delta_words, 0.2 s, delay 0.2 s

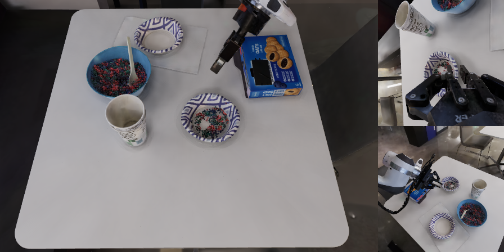R 69 562 457, -55 70 -47, 15 63 76, 24. Camera 669, 0 89 45, 100 0 0

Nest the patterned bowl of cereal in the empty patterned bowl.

R left 10 down 22 near 8 tipaway 1 ccw 6 tipleft 2 open 1
